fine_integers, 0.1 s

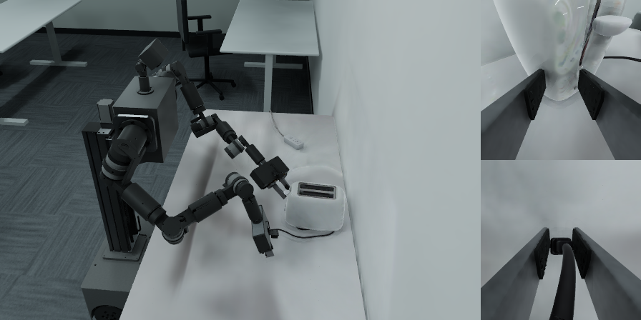R 534 -407 68, 31 4 -95, 13 -99 1, 24. L 593 -92 94, 67 -57 -48, -65 -76 0, 38. Camera 543 -1561 1262, -8 82 -56, 99 10 0
53424,-40678,6821,-30804,-2075,-4892,2449,59259,-9171,9359,22881,-8399,13594,3778

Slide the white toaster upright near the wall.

53439,-40690,6827,-30801,-2065,-4898,0,59116,-9607,9387,22877,-8398,13607,3624
